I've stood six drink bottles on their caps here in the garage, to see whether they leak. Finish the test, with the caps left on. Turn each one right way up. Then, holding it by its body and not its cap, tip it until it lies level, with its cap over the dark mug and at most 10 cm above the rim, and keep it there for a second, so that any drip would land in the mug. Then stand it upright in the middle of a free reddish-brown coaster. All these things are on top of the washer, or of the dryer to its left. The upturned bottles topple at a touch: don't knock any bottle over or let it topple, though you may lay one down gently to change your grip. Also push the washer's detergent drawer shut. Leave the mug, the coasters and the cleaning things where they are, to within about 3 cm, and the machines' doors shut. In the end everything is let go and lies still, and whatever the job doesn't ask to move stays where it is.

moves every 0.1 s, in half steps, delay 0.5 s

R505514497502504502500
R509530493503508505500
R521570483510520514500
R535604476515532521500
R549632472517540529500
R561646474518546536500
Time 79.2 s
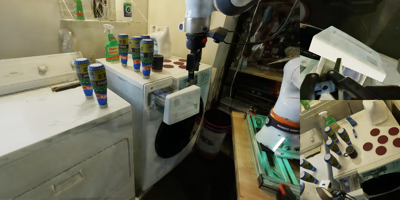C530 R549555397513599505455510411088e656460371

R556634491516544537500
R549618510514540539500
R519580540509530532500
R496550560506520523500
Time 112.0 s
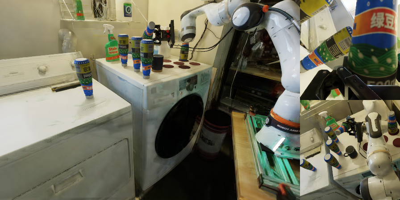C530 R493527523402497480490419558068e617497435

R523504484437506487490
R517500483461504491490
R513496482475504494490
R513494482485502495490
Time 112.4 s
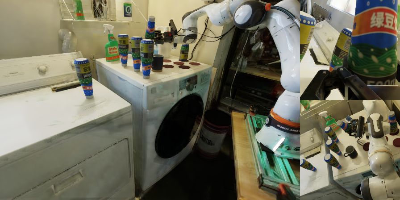C530 R497531524401498483484466593068e618495435

R511492484490502496490
R513492484492502499490
R511494484494502497490
R511496486
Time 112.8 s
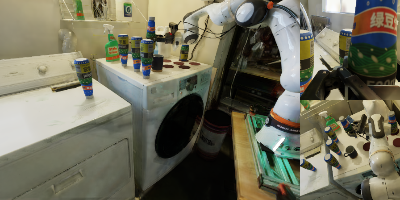C530 R498532524401499485485494599068e620493434

R508498489
R506502491
R503506496
R502506500
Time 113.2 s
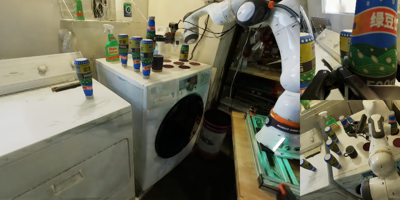C530 R499532523401499485485497599068e620493434

R500506502
R497502504
R497500504
R497500504
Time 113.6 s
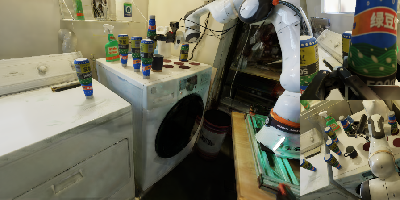C530 R500531522401500486486499599068e621490432

R497500504
R497500504
R497500504
R497500504
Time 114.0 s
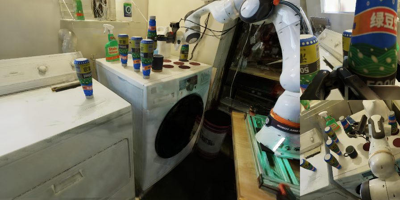C530 R500531521401501486486500599068e621490432

R497500504
R497500504
R498502502
R498504502
R498506502
R498504502
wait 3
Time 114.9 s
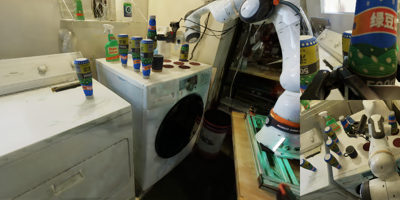C530 R500531521401500486486499599068e621490432

hold
hold
hold
hold
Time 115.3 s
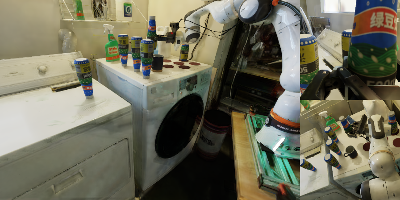C530 R500532522401501486486499599068e621490432

R505502497510502502490
R507502497522502502490
R517508497550506503490
R525514496575510503490
R533520496595514502490
R542520491605514502490
R547516488609516501490
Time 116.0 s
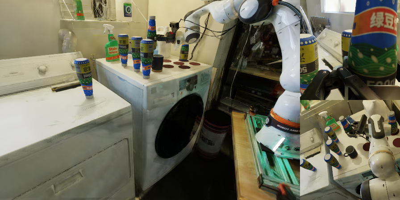C530 R500531522401500486486497599068e621490432

R551514488611516501490
R553514487614516499490
R555514485614516497490
R554514483606514496490
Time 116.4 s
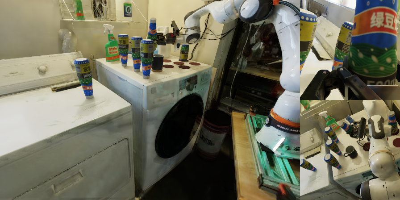C530 R501534523401503489488461591068e621489432

R550512482600514495490
R542508483576512495490
R535504484558512496490
R527500486533510498490
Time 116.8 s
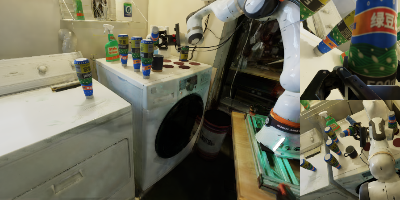C530 R505537524400507496492417555068e623485428

R522496490519510497490
R518494491508508499490
R515494493504508499490
R515494495504508501490
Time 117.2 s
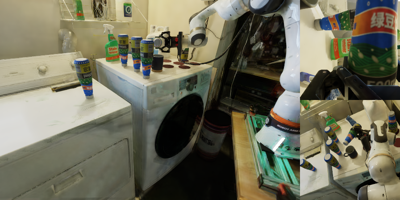C530 R510539523400508503492401512068e625481425

R515494495502508500490
R513494494502506500490
R509496493
R505496495
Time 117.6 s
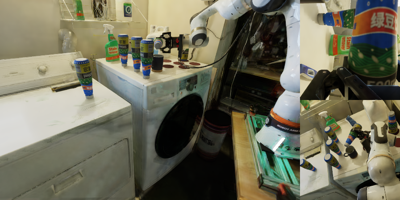C530 R511539522400509504491400502068e625480423

hold
hold
R497502504
R497502504
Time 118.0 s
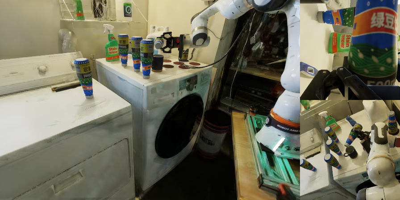C530 R513539522401508507492400501068e625479422

R497502504
R497502504
R497502504
R497502504
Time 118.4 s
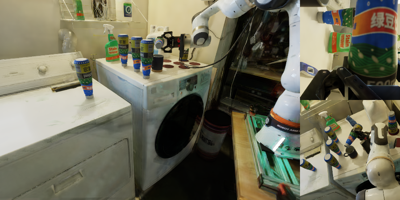C530 R513538521401509508491400500068e626478420

R497502504
R497502504
R497502504
R497502504
R497502504
R497500504
R497498504
R497498504
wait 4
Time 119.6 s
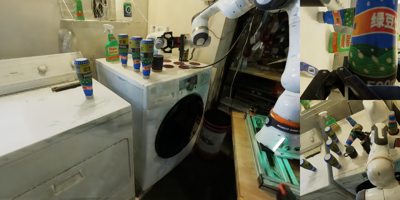C530 R513539521401509508491400501068e626478421

hold
R531496511483504503490
R559492522466510506490
R609486541437516513490
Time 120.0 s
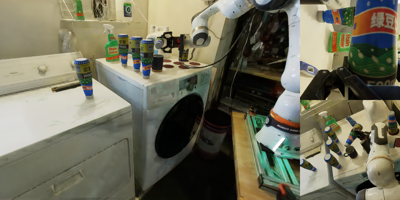C530 R513539522401509508491400500068e626478421

R650482548416522518490
R680478549401524523490
R695474544394528528490
R695474534393528532490
R688476526395528535490
R681486521396528539490
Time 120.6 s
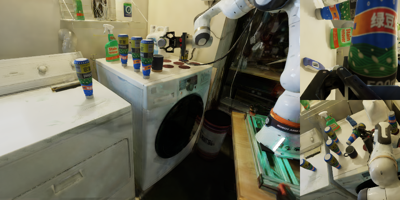C530 R520539527401507512495402517068e628478422

R677492520396530541490
R669510519399530543490
R663522518403530546490
R634548511418526543490
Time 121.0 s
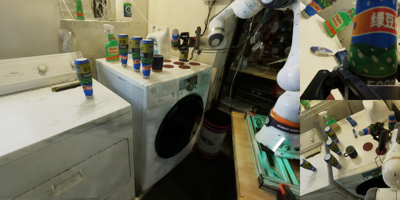C530 R548538539403503523512422561068e636475422

R609568505431520537490
R562580494455512525490
R526588490473504516490
R500574488486500510490
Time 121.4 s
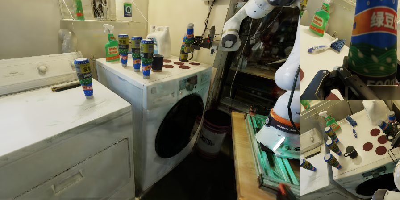C530 R575539546408501538535464586068e642473420

R492558488493498507490
R493536491
R495522493
R497508495
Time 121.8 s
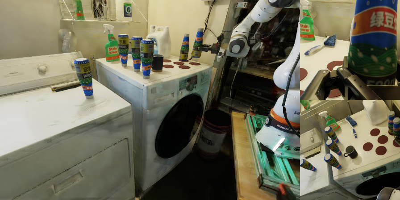C530 R591549548412500548548496588068e646474422

R497500495
R497500495
R499500496
R499500496
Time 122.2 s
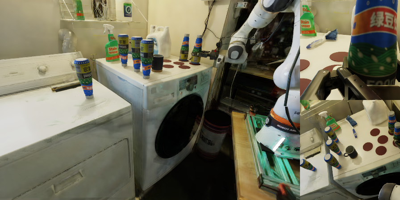C530 R591559547412501547547501588068e645477426

R497500495
R499500496
R499500496
R499500496
R499500496
R499500496
hold
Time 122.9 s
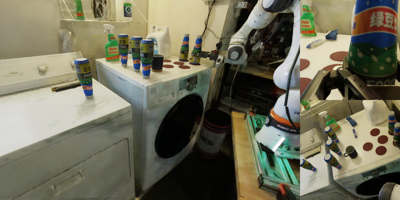C530 R591560547412500547547501588068e645478427

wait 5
R499500496500500500520
R499498496500500500520
R514498490500500500520
R531496487500500500513
R567494475
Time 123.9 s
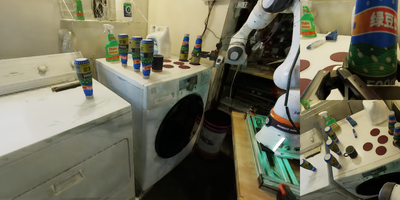C530 R591560547412499548547501588068e645478427

R600492462
R599482430508496487500
R586474401517490474500
R543456392525484462500
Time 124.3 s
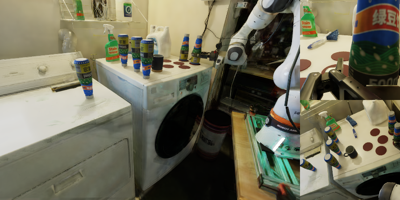C530 R590560546412499547547502588086e646477427

R509444392531480453500
R452434400537474439500
R410432407541470430500
R372432417543466426500
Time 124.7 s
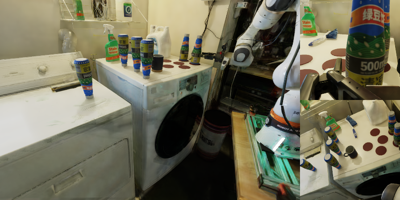C530 R601561541412500548548499588088e648475424

R353432424545462427500
R349436433545464429500
R353442444544464431500
R358442455544468434500
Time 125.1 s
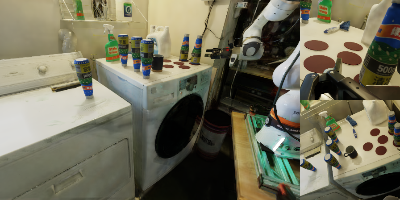C530 R602554528409512539535476590088e650468410

R358440465543470438500
R355438469542472442500
R353438471544474447500
R351436470545474451500
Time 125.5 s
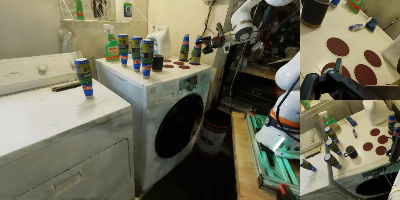C530 R578545515411537526504450586088e647462394

R349436470546476455500
R349436468550476460500
R347440469551476462500
R347444469550476468500
